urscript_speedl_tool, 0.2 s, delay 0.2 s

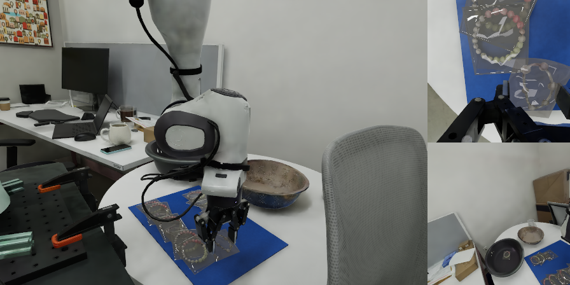R 39 395 490, 2 100 2, 82 -3 58, 56. Camera 447, 2 30 95, 100 -5 0

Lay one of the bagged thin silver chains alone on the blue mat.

speedl(in_tool([0.022, 0.173, 0.083, 0.01, -0.01, -0.01]), a=5)
rq_move(205)
